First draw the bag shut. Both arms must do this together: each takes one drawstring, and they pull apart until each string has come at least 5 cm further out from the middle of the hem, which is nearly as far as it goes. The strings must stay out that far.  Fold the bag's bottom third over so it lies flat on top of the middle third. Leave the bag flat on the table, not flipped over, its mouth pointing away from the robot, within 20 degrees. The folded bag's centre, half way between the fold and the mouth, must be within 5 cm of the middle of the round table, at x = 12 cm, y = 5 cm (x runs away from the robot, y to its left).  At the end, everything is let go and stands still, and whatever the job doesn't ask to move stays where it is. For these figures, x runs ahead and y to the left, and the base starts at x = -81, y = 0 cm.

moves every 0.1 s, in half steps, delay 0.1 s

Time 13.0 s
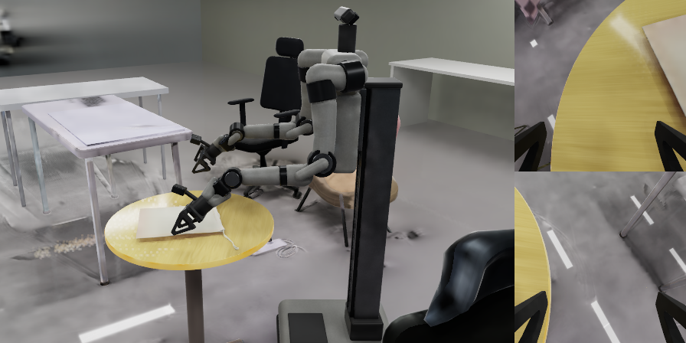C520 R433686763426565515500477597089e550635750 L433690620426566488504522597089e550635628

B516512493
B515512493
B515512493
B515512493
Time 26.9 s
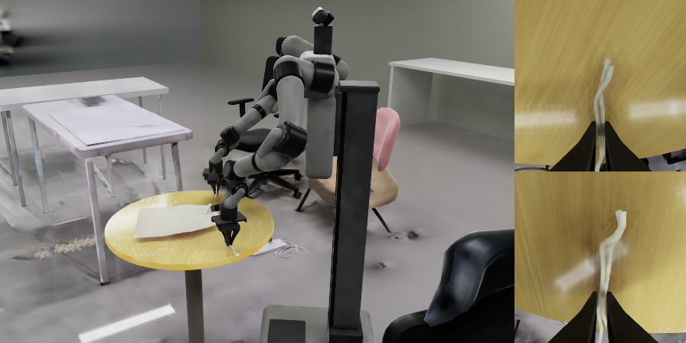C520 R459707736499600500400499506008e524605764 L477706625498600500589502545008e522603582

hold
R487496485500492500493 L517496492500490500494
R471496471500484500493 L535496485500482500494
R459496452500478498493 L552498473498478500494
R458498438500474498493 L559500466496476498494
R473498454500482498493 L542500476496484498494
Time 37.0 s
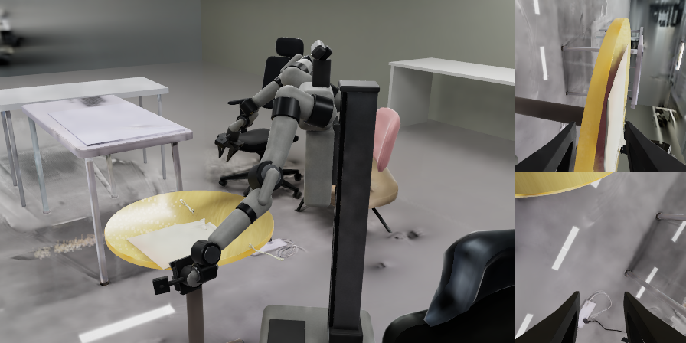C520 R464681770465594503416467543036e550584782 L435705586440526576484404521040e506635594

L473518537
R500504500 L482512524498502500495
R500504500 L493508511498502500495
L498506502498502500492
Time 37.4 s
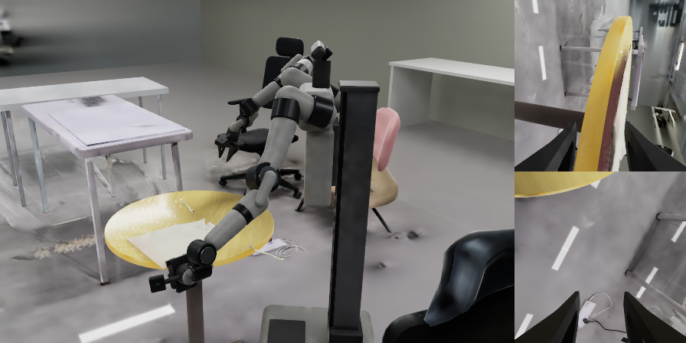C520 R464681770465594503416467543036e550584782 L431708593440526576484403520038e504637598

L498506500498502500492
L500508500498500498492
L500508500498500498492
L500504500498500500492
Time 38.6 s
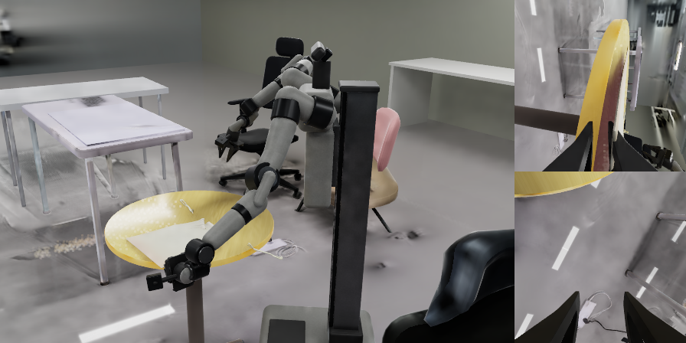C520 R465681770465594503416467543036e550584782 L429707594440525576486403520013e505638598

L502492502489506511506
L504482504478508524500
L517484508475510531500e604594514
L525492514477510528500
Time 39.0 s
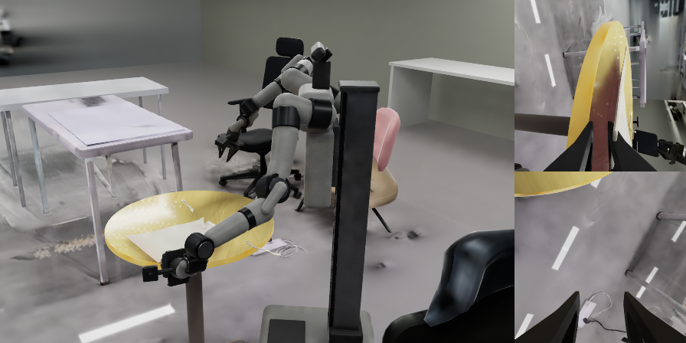C520 R465681770465594503416467543036e550584782 L427703593440526576495404529012e511646598

L521496514478510524500
L513490511476510524500
L511486513474512525500
L514488517472512523500
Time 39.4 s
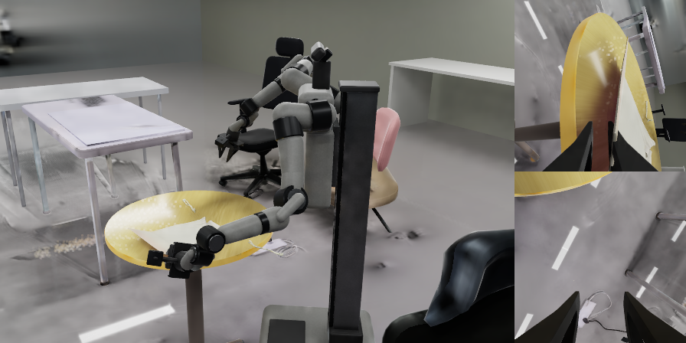C520 R464681770465594503416467543036e550584782 L430698595441528576519413546013e526656600

L516490517470512521500
L518492516470512519500
L518494518467512515500
L518496518467514515500
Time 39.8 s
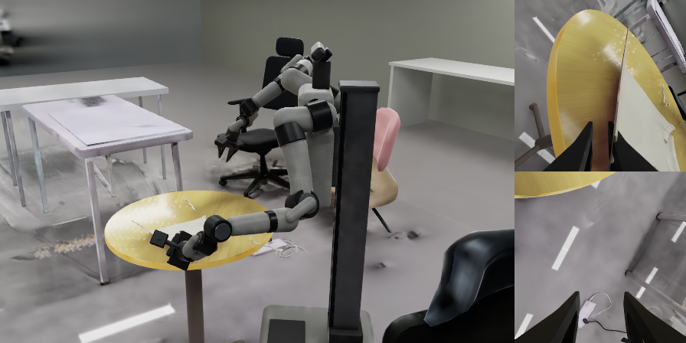C520 R464681770465594503416467543036e550584782 L432693598442534575536429560013e534660601

L518496520467516513500
L518496520467516511500
L516498525467518511500
L516500525467520511500
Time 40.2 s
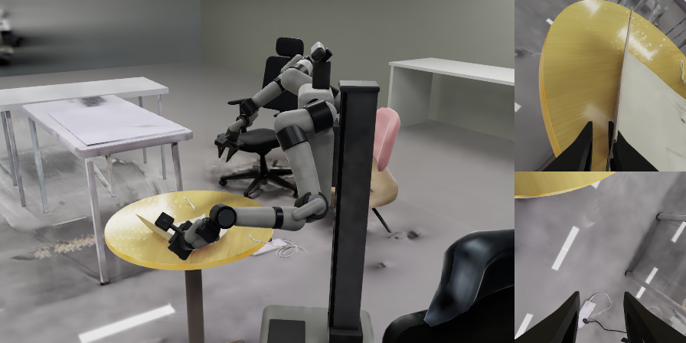C520 R464681770465594503416467543036e550584782 L435690602446544572550449570013e541661600

L514498525469522509500
L512496525469522509500
L510492525467522507500
L510492525467522507500
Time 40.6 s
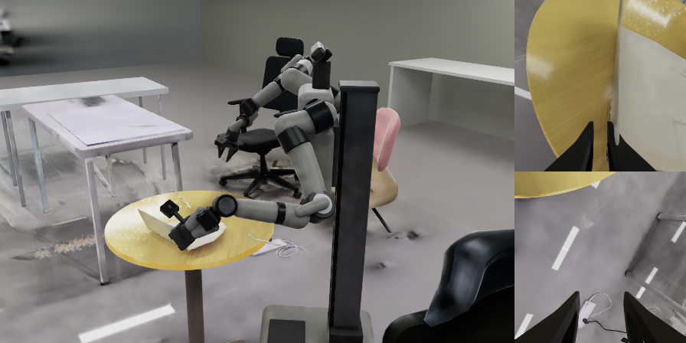C520 R464681770465594503416467543036e550584782 L437689607453557567564469571011e545659596

L507492527468524505500
L507494527470526503506
L505494530470526501500
L503490528468526501506
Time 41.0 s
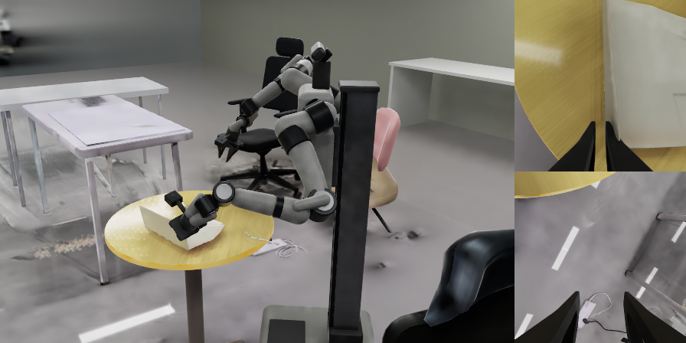C520 R464681770465594503416467543036e550584782 L439689612462570560575486565008e545654590

L503492530472526497500
L496488522476522498500
L498492518482518498500
L501496512492510497500
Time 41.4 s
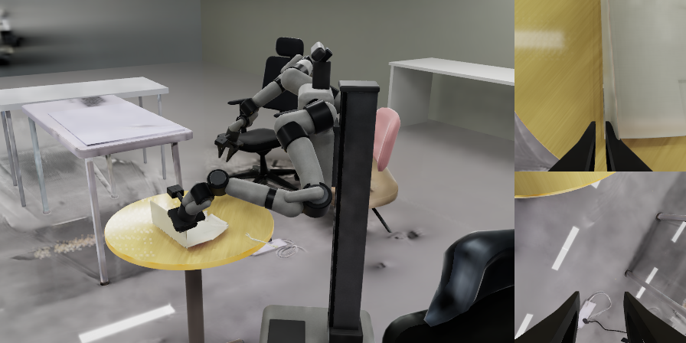C520 R464681770465594503416467543036e550584782 L439688616471581551584497554008e541648584

L503498514492508497500
L502498516487512495500
L504498522485516495500e472460479
L497488514486514497500
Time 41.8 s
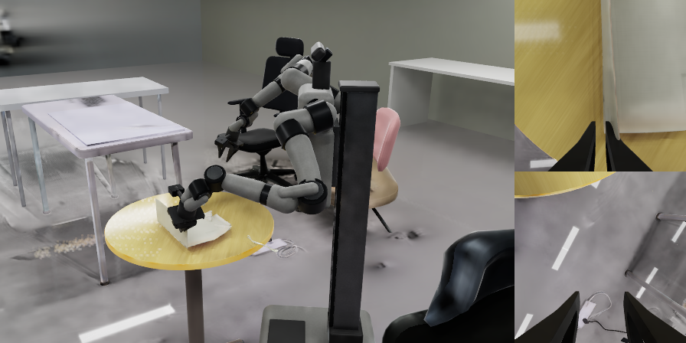C520 R464681770465594503416467543036e550584782 L440689618476585547587498549008e538644582

L499492508492508499500
L501496508
L503496506
L503498506
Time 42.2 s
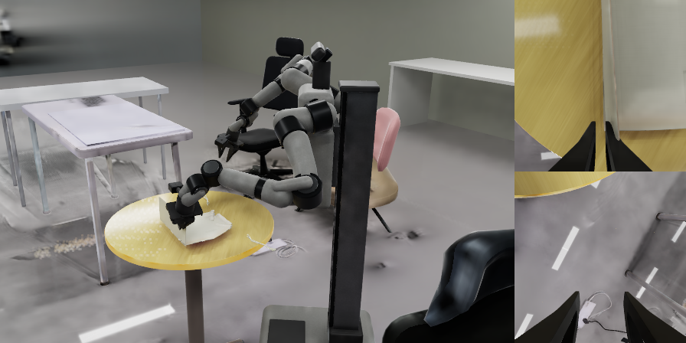C520 R464681770465594503416467543036e550584782 L439688620479588542590501544008e534639579

L503498506
L503498506
L503498506
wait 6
L483502516494514497500
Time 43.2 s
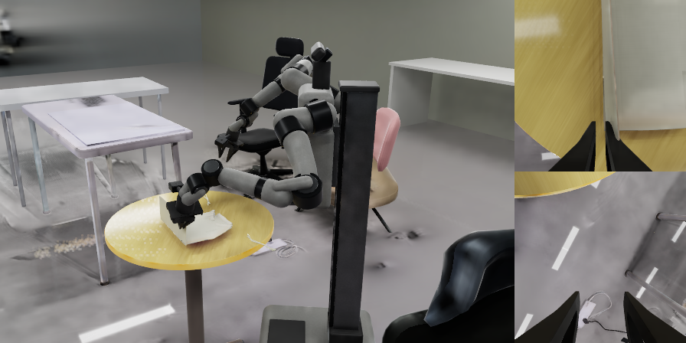C520 R464681770465594503416467543036e550584782 L439687620479588542590501543008e533638579

L467504529487530495500
L451494531482538500500
L442486528482538502500
L449490537484538500500
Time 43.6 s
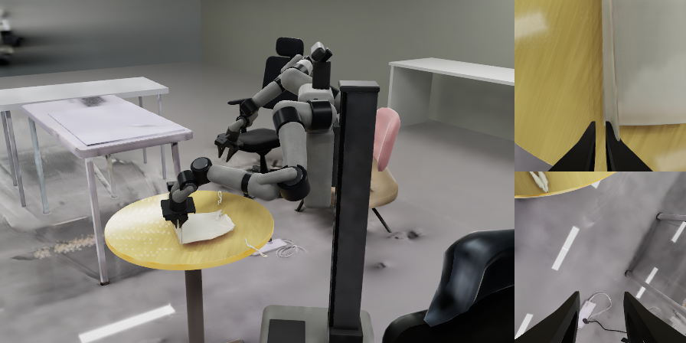C520 R464681770465594503416467543036e550584782 L434689625491592537597500525008e523632580

L452494545486538499500
L455494551484538502500
L457496554484538504500
L460496560486540503500
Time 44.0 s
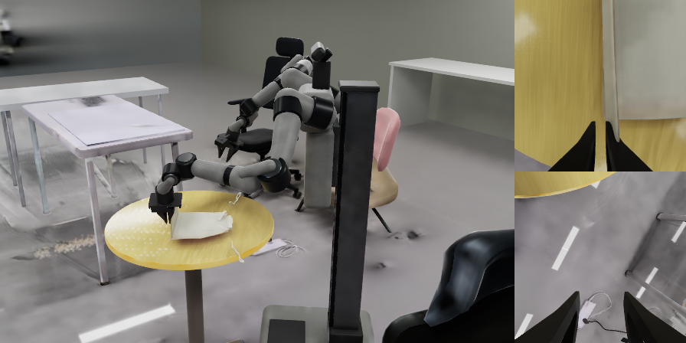C520 R464681770465594503416467543036e550584782 L426688633500596527600500499008e510629587

L462500560484538504500e439474550
L466500562484538504500e441468550
L464494564485540508500
L462492564485540509500
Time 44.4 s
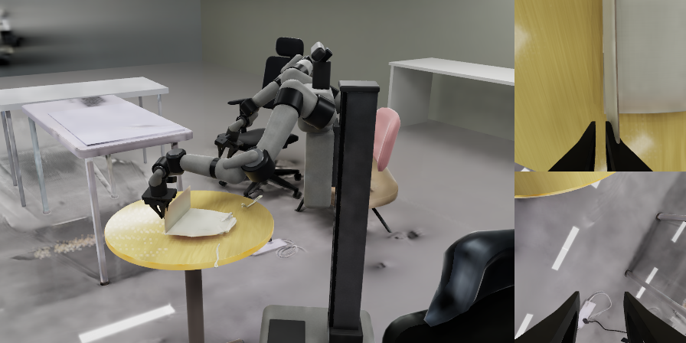C520 R464681770465594503416467543036e550584782 L420689643505599516596500473008e499625596

L472500569485540508500
L478504568485540508500e459476558
L480504564485540508500e463470556
L476500559487540511500
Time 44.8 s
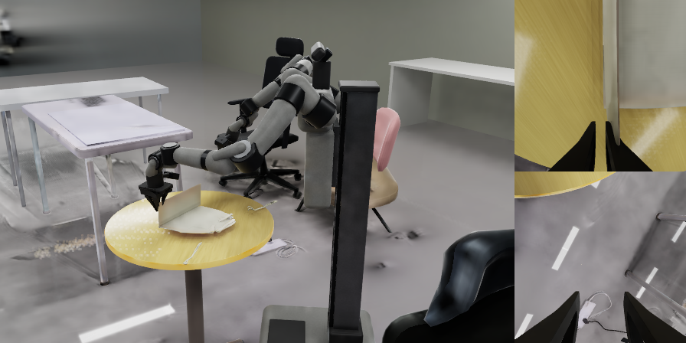C520 R464681770465594503416467543036e550584782 L415689655504600504586499448008e491621607

L473494557489540515500
L483502558489540513500
L489506555489540511500e480480546
L493506557491542511500e482480544
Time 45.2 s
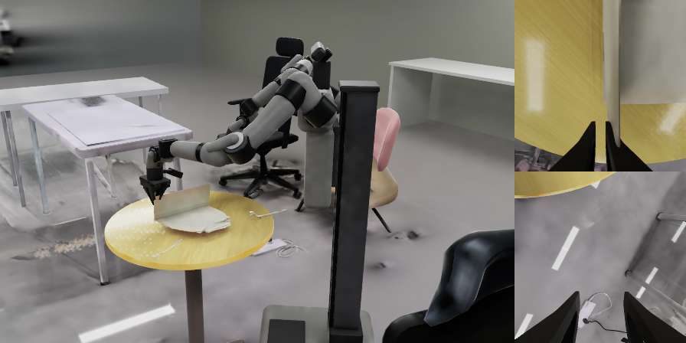C520 R464681770465594503416467543036e550584782 L411688665496600496569500427008e487618616

L491502557493542513500
L492496559495542513500
L502504558495542509500
L510506557497542506500
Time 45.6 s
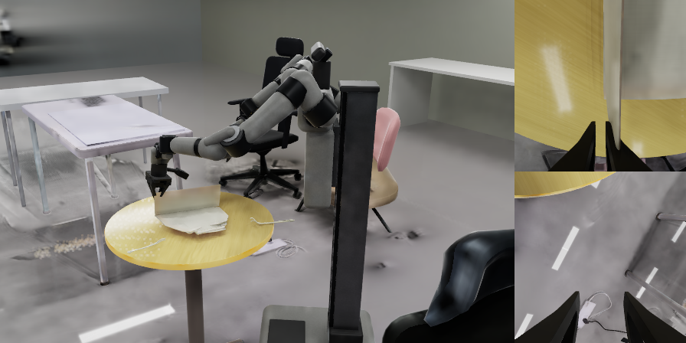C520 R464681770465594503416467543036e550584782 L410688675488599494546500411008e484615624

L510504559499542506500
L514504557498544504500
L518504557498544502500
L521502556500544502500
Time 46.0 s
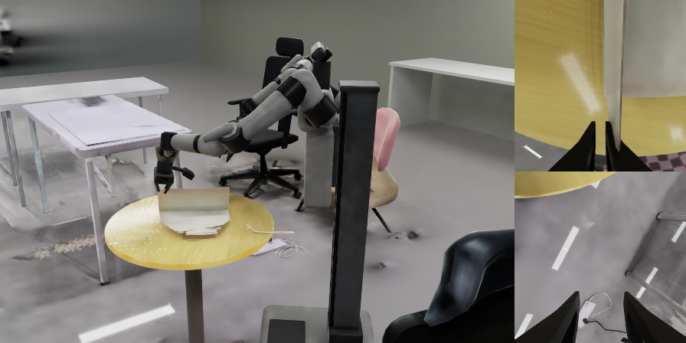C520 R464681770465594503416467543036e550584782 L412689684484599496522500403008e483614630

L523500556502542502500
L527500552500542500500
L531502549500542500500
L535502549500544500500
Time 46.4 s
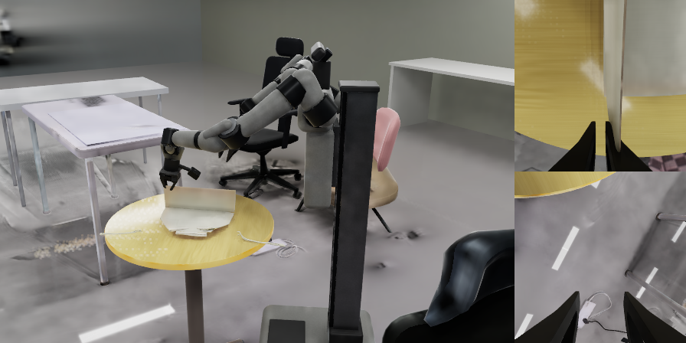C520 R464681770465594503416467543036e550584782 L416689694483599501493500400008e482613636

L537502547500544500500
L540504540500542500500
L544502538500542500500
L547502534500544500500
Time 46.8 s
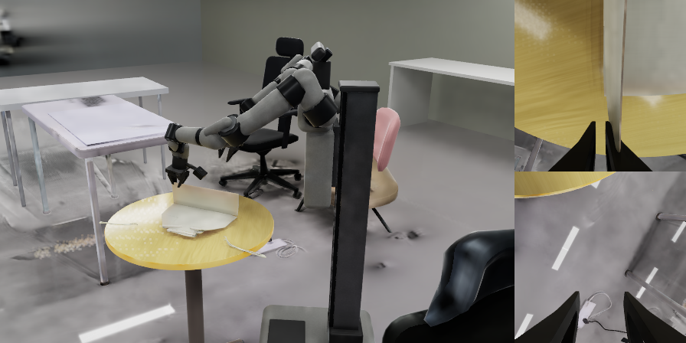C520 R464681770465594503416467543036e550584782 L424689703485599506462500408008e482613641

L549504533500544500500
L553504531502544500500
L555504525500544500500
L556504517500542498500
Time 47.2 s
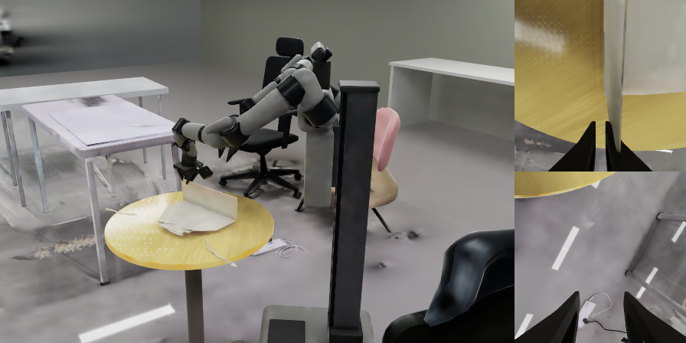C520 R464681770465594503416467543036e550584782 L433688710485598511436499423008e482613642

L553510507498540498500
L554512501498542498500e501488490
L556512501500542498500e499480490
L548508495500540500500
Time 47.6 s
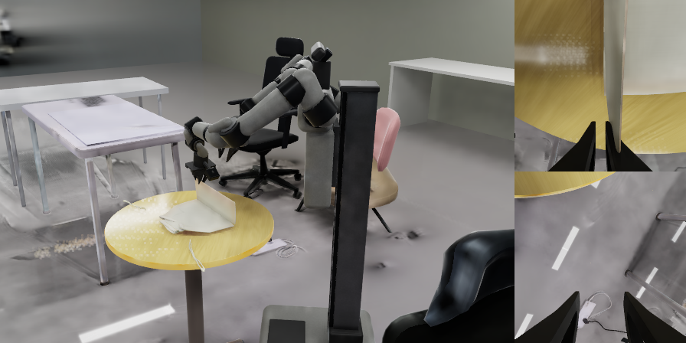C520 R464681770465594503416467543036e550584782 L446690712492599514416501446008e483613640

L538500494500540502500
L550510493498542500500
L549510491498542500500e500458496
L511506487500524502514e499452506
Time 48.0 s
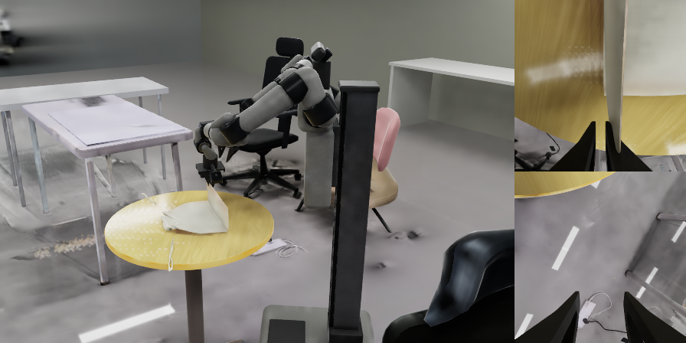C520 R464681770465594503416467543036e550584782 L456692712497599516404501472008e483610638

L468502481498506502510
L452510479498494500519
L458520484498492500513
L467524493500490500520e503488530
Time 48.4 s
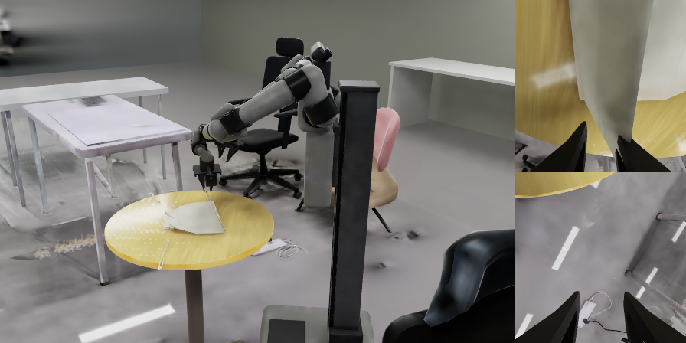C520 R464681770465594503416467543036e550584782 L451693707496599516403500476026e483604639

L470524497500488500514e503486536
L475524494498488498520
L474516503500490500514
L484518504502494498508
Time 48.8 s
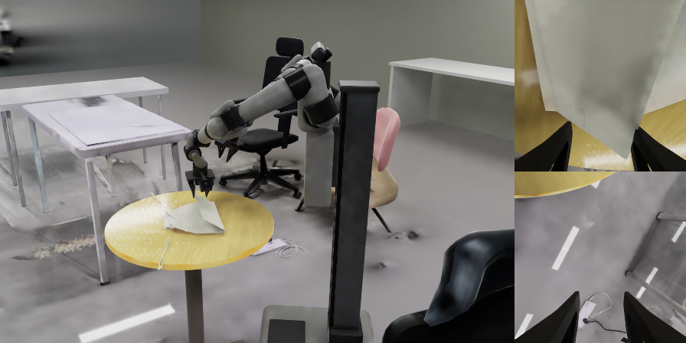C520 R464681770465594503416467543036e550584782 L445697706494599515405499468047e483603643

L496514504
L498514500500498498510e504496520
L494512501500498500510e504494524
L494512501500498498506
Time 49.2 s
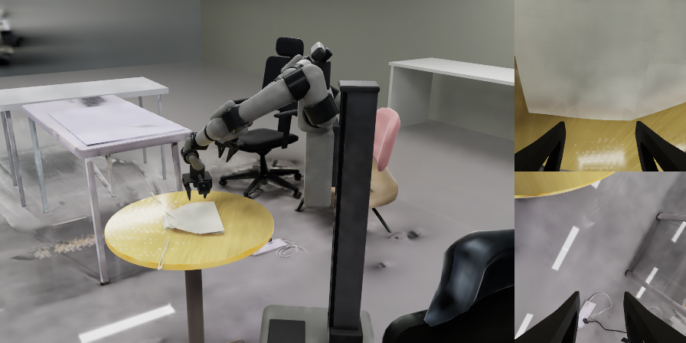C520 R464681770465594503416467543036e550584782 L442700705494599515407499464060e484604646

L488506503500498500500
L492512503500498498500
L494510503
L500508502
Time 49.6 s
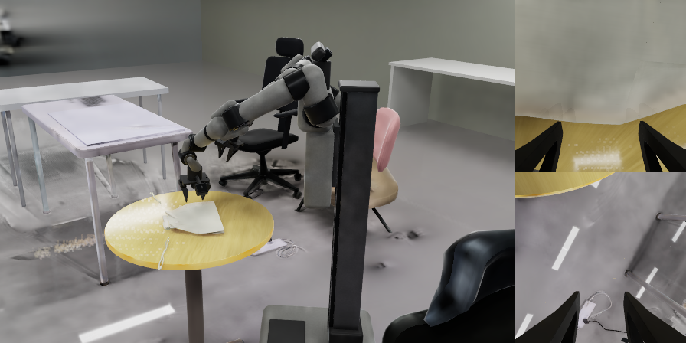C520 R464681770465594503416467543036e550584782 L439701705493599515407499462063e484604649

L504506504
L502504502
L502504502
L502504502
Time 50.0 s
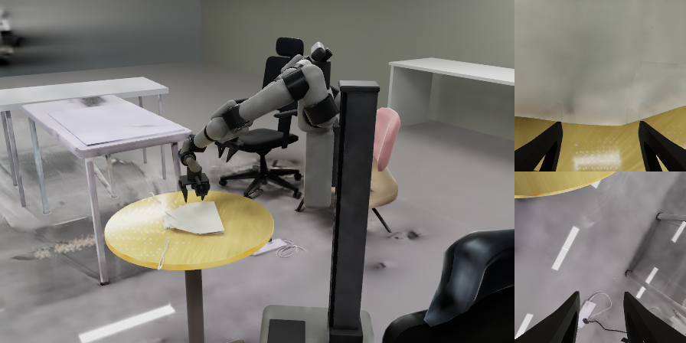C520 R464681770465594503416467543036e550584782 L439701705493599515407499462063e484604649

L502504502
L502504502
hold
hold
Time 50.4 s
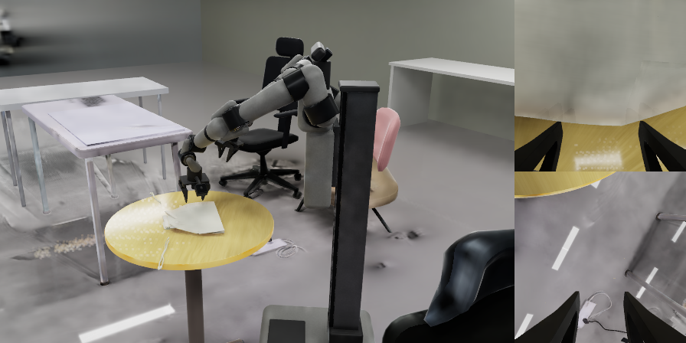C520 R464681770465594503416467543036e550584782 L439701705494599515407500462063e484603649

hold
L489460495
L479418492
L480404464500492502500
L485418429498484502500
L497458406496480502500
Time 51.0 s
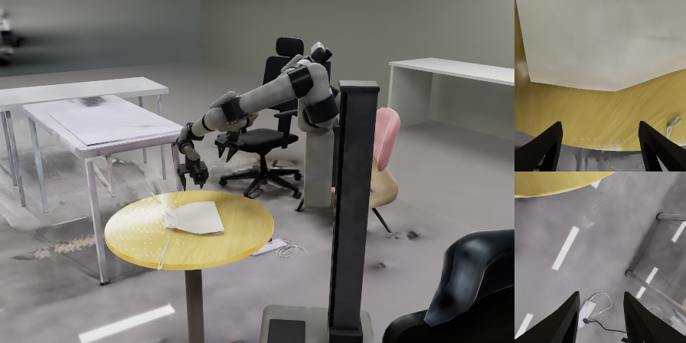C520 R464681770465594503416467543036e550584782 L438687704494598517408501462063e484596644

L501482405496480502500
L511492412498482500500
L514494416498484500500
L508490419498484502500
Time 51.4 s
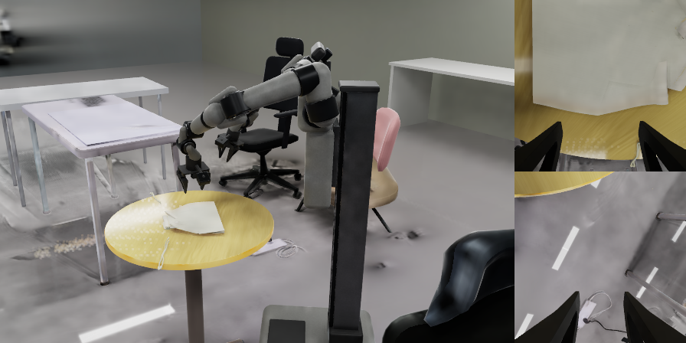C520 R465681770465594503416467543036e550584782 L441684689494599515412502452063e484590630

L508490419498482502500
L512490420498482502500
L514490420498484502500
L512490420498484502500
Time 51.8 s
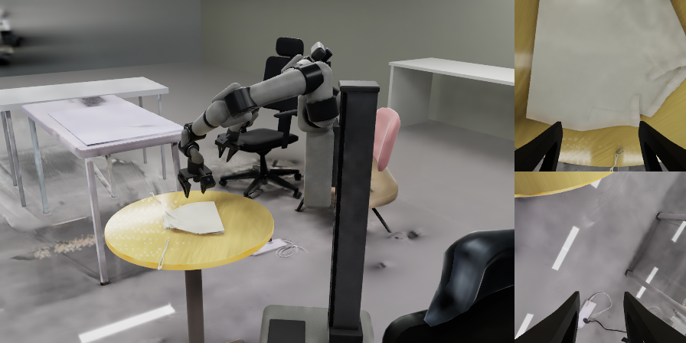C520 R465681770465594503416467543036e550584782 L444682673492599514418501443063e489584617

L512490420498482502500
L512490420498482502500
L514490422498484500500
L514490422498484500500
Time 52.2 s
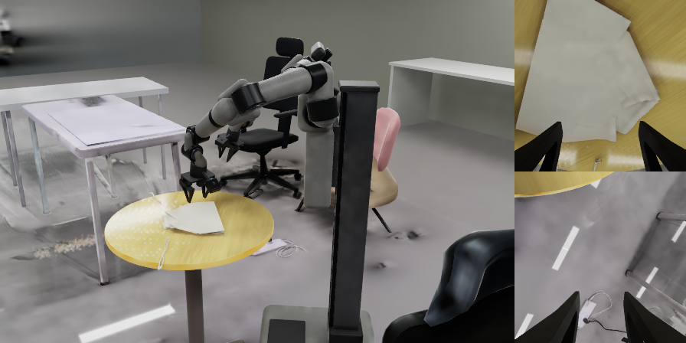C520 R465681770465594503416467543036e550584782 L447681659490599513424501435063e495580606

L514490422500482502500
L517490424500482502500e541488452
L516490422498482500500
L516492422498484500500
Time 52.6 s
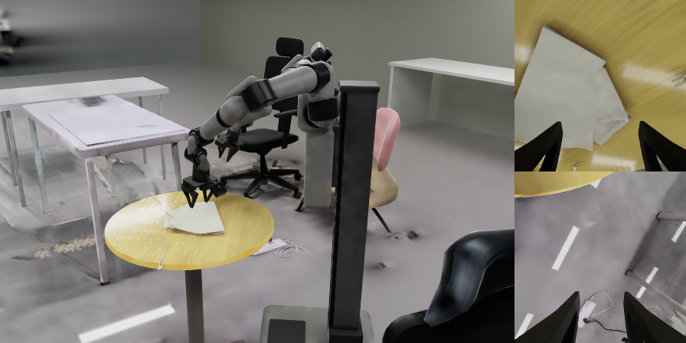C520 R465681770465594503416467543036e550584782 L450679646488599512431501428063e501576599

L515492428498486500500
L511494453500490500500
L507494465500492502500
L509494467500492502500
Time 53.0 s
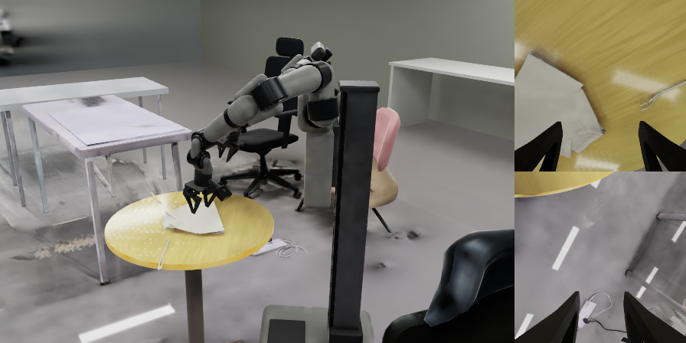C520 R465681770465594503416467543036e550584782 L453678632488599510439500421063e508574592

L511496467500494500500
L507496467500494500500
L506496477
L504498480500496500500
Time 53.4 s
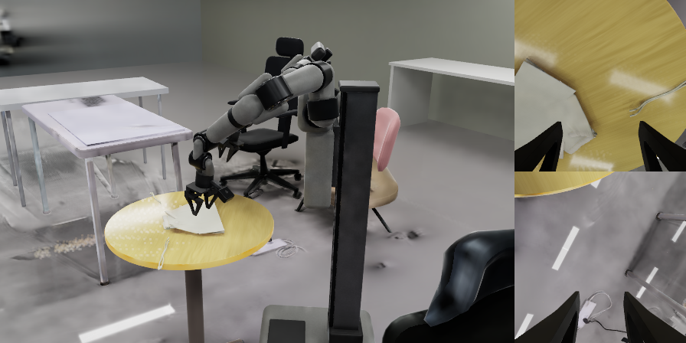C520 R465681770465594503416467543036e550584782 L454677627487599510441501419063e511573590

L504496483
L504498483500496500500
L504498483
L504498483500496500500
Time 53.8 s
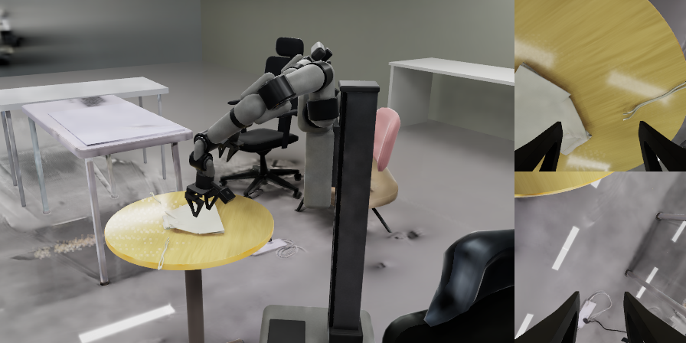C520 R465681770465594503416467543036e550584782 L455677624487599510443501418063e513572589

L503498490
L502498496
hold
hold
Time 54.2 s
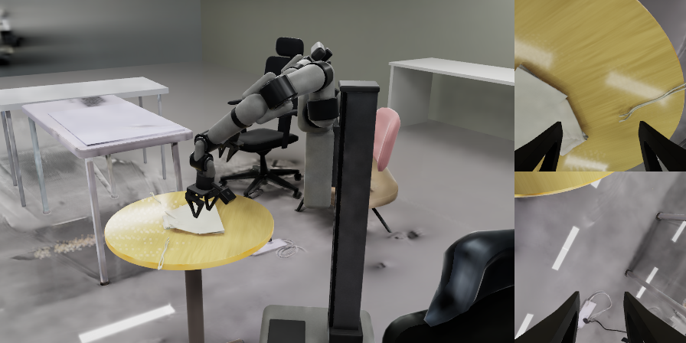C520 R465681770465594503416467543036e550584782 L455677622487599509444501417063e514572589

hold
hold
hold
hold
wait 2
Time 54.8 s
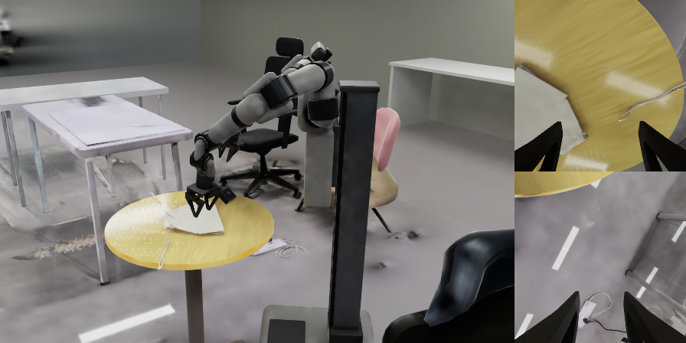C520 R465681770465594503416467543036e550584782 L455676622487599509444500417063e514572589

hold
hold
hold
hold
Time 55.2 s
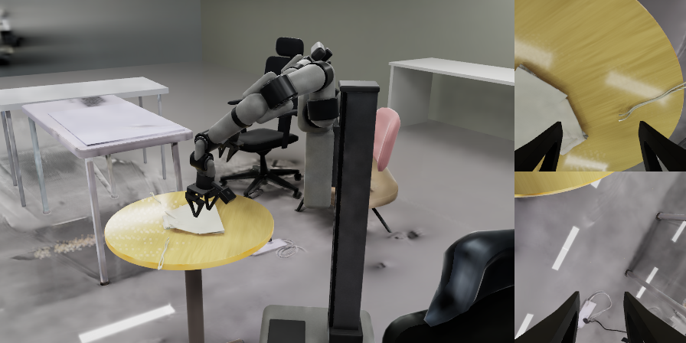C520 R465681770465594503416467543036e550584782 L455676622487599509444501417063e514572589

hold
hold
hold
hold
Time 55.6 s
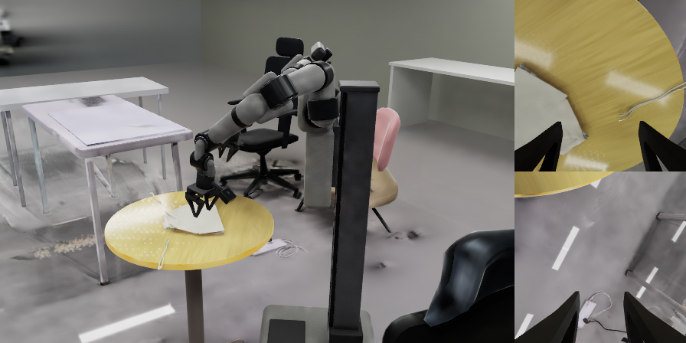C520 R465681770465594503416467543036e550584782 L455676622487599509444501417063e514572589

hold
hold
hold
hold
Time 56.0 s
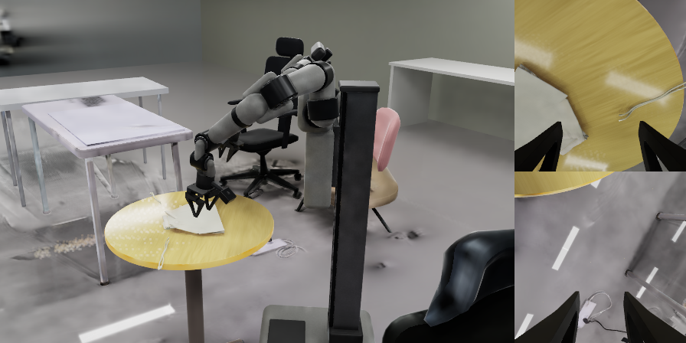C520 R465681770465594503416467543036e550584782 L455676622487599509444501417063e514572589

done
